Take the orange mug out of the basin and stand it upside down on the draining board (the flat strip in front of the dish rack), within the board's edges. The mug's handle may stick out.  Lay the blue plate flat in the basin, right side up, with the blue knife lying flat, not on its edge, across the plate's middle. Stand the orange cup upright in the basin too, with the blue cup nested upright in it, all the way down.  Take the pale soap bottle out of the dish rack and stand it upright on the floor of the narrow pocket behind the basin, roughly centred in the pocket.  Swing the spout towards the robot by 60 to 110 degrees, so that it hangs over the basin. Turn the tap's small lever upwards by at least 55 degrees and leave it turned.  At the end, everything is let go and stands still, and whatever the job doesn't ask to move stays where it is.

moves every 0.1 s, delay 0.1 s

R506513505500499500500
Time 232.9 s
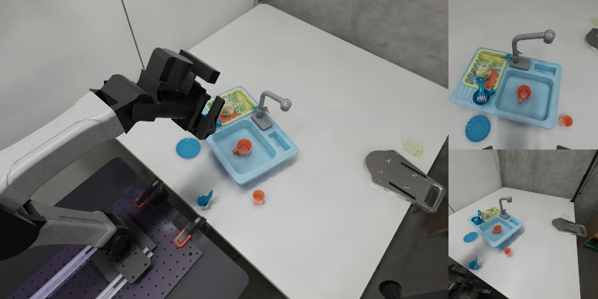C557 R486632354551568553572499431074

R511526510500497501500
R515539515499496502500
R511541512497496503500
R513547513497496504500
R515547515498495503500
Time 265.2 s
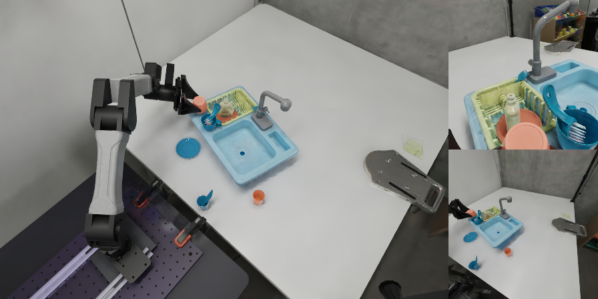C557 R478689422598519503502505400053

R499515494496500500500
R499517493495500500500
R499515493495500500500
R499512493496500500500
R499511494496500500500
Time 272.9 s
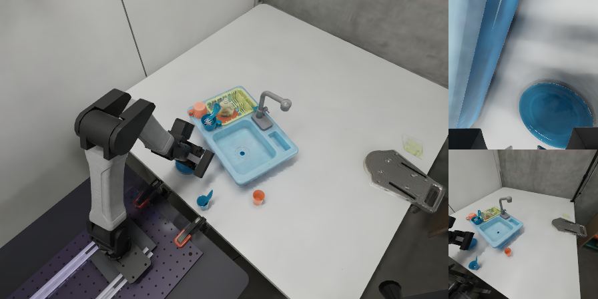C557 R464710382524588541454548425028

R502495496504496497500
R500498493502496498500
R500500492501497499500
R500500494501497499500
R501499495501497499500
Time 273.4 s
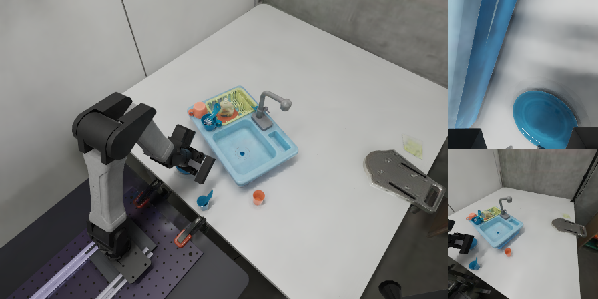C557 R464710379525587542455549425028

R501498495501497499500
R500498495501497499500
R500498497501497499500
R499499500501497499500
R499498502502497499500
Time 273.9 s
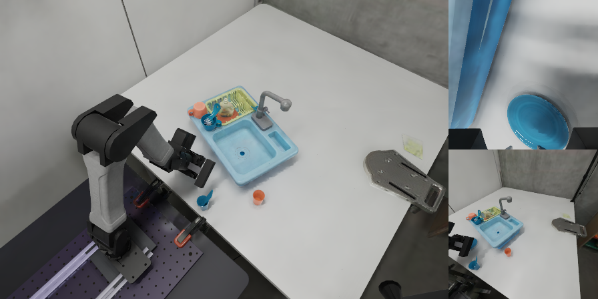C557 R465710376525587542455549425028

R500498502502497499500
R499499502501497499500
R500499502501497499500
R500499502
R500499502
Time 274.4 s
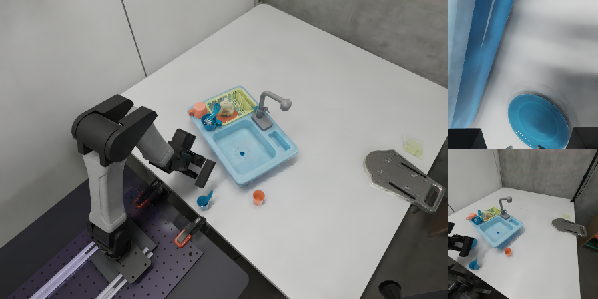C557 R465710376525587544456550425028

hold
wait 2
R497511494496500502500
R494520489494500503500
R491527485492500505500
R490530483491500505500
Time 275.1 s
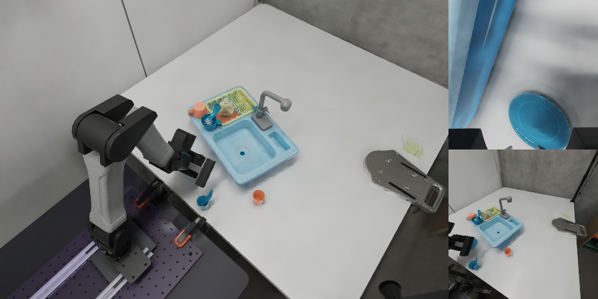C557 R464711376524587543457549424028

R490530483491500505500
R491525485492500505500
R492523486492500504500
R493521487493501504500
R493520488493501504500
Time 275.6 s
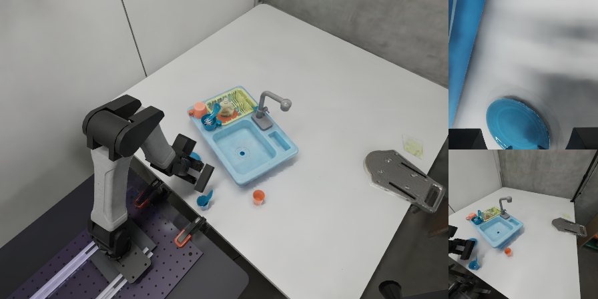C557 R462717372521590538456543421028

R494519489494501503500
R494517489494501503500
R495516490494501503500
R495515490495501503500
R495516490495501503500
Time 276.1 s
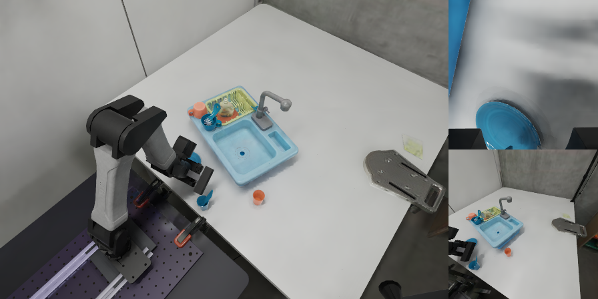C557 R461720371520591536455541420028

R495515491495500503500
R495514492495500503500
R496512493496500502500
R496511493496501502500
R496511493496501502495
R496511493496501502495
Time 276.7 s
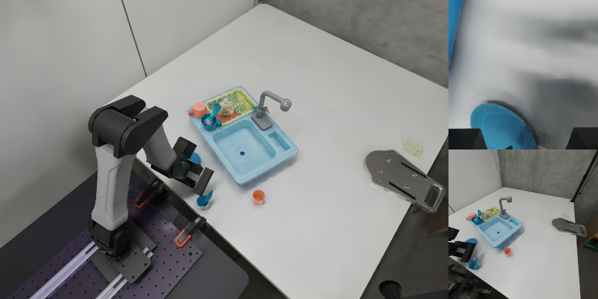C557 R461721370519592535455539420027

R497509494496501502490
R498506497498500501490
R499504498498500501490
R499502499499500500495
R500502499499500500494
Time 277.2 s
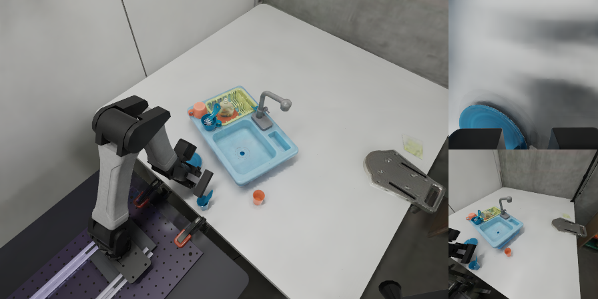C557 R460723369517593533455537419009

R500502499499500500495
R499502498499500500495
R499502498499500500495
R499502497498500500505
R499502497
R499502497
R499502497
R500501497
R499501497
R499501497
R499501497
R500501497
R501491499499501500490
R502481502
R502473502
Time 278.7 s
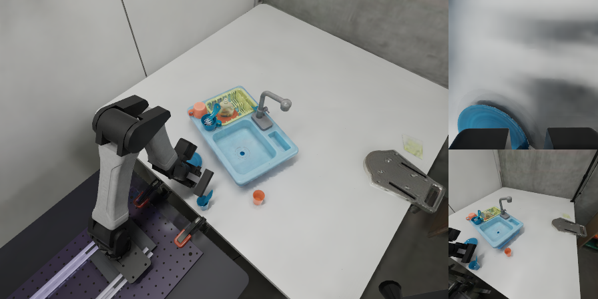C557 R460723369517593532454536419006

R503466503
R509450507503500498495
R514437510505499497495
R514429497510496496500
R512429481513493496500
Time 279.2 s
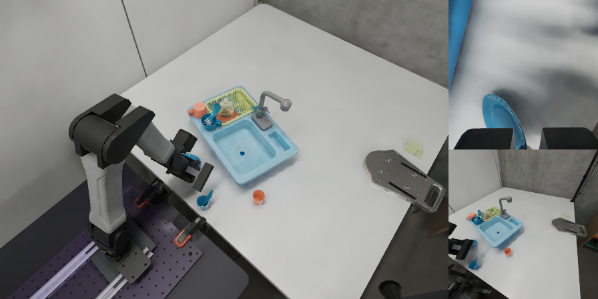C557 R461710368516594530454534418002

R512436464513493495500
R508445456511491494498
R515450466510494495498
R523451477510497496498
R529460492508502500498
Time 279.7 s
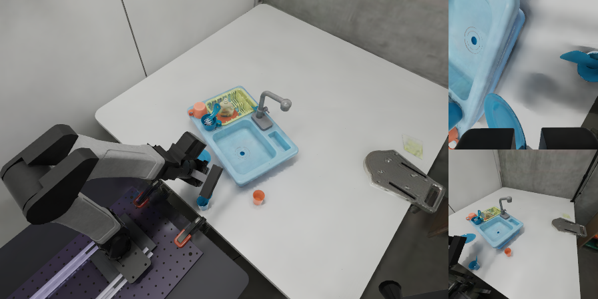C557 R471687356524588542457548424002

R534465503507505501498
R529470510506505501498
R531479513505506501498
R532485514503508502498
R538486516503510501498
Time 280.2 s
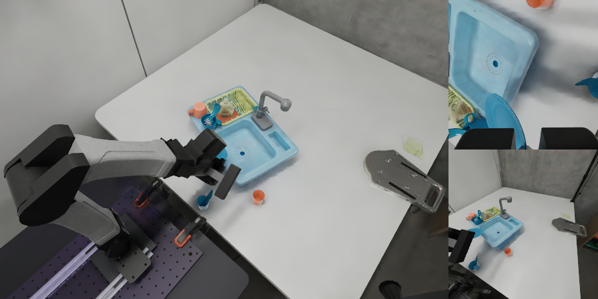C557 R485678355527587542450550429002

R541488521503508499498
R543492525502507498498
R540496524501505498498
R534502528500501498498
R527507531500496497498
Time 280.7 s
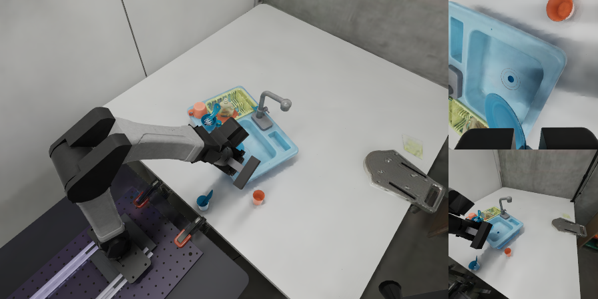C557 R499679364526588539444547432002

R524510536499493497498
R515505527500494496498
R516505526500493496498
R520507526499492496498
R528513532499491496498
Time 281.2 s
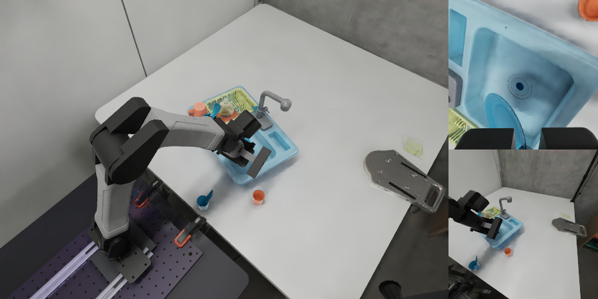C557 R506686373522590538447544427002

R521522529499491497498
R510526521498492499498
R504525515498493500498
R504518513499494499498
R505511510502496497498
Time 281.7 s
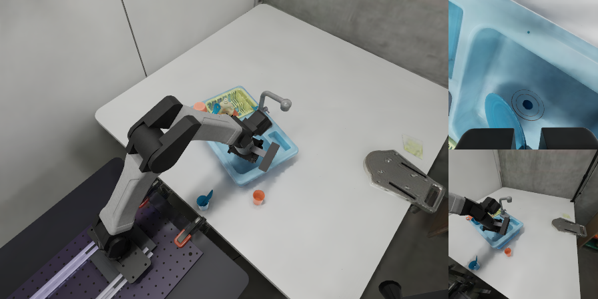C557 R511701381517593534452538421002

R504506508503497495498
R505503507504498494498
R505504507505498494498
R504507506505498494498
R504506506504498495498
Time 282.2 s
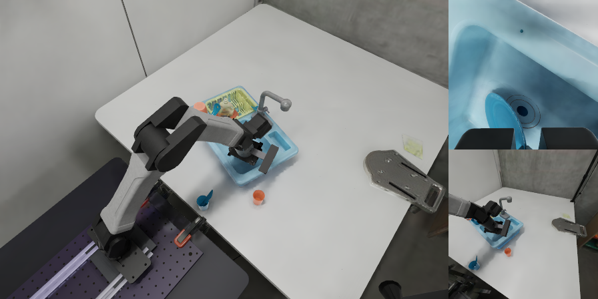C557 R511704381516593534453537420002

R505505506505498495498
R505505505505499495498
R504507503504499495498
R503505503504499496498
R503504503504499496498
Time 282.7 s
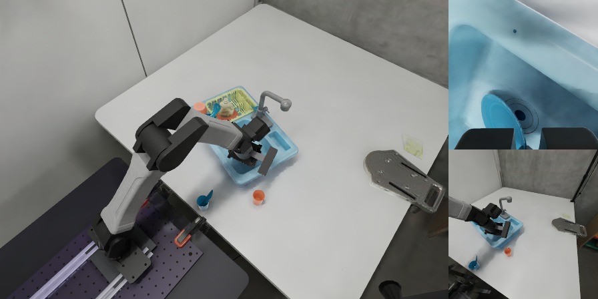C557 R511706381518592535454539420002

R503502503503499496498
R503502503503498497498
R503501504503498497498
R503501504503499497498
R501500504503499497498
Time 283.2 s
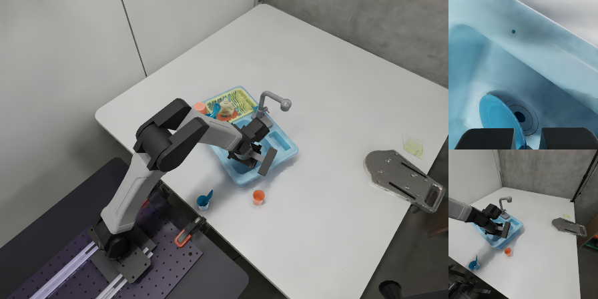C557 R511707381519592536455540420002

R501499503502499498498
R502498502
R502497502
R501497502
R501497503
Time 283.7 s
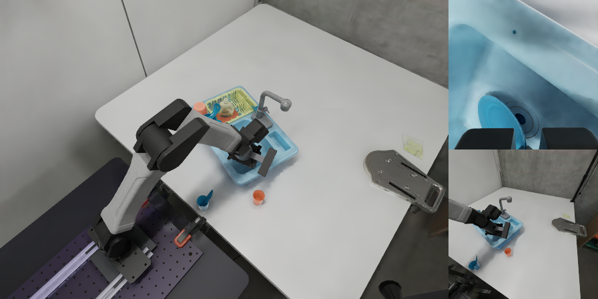C557 R511707381520591537456542421002

R501498502
R501498502
R501498502
R501498502
R501498502
R501498502
R501498501
R501498501
R501498501
R501498501
R501498501
R501498501
R501498501
R501498501
R501498501501500500514
R501498501501500500514
R501499501500500500513
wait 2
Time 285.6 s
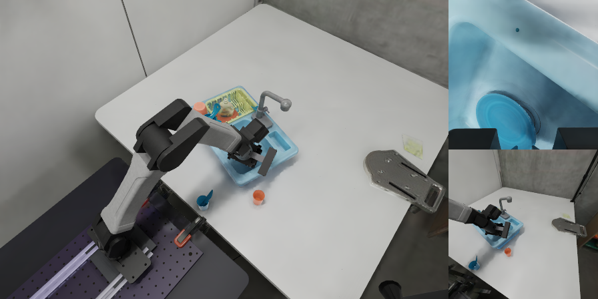C557 R512707382520590538456543421016

hold
R499501498
R495480491498499498500
R492458484496497496500
R484448474493493490500
R478443466489490485500
